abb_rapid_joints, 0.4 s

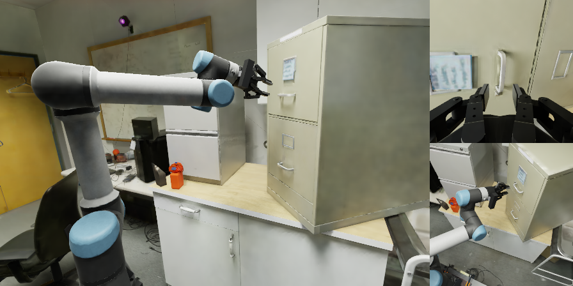R joints -217 -92 98 -166 -86 88, 601 -268 569, 79 -52 -34, -29 18 -94, 34. Camera -228 -553 563, 81 53 -23, 54 -84 -6
MoveAbsJ [-217.5,-92.1,98.2,-166.1,-86.0,88.4], vmax, fine, tool0;
g_MoveTo 33.9;

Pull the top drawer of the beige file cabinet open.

MoveAbsJ [-217.2,-82.3,91.9,-169.4,-86.2,88.5], vmax, fine, tool0;
g_MoveTo 33.6;
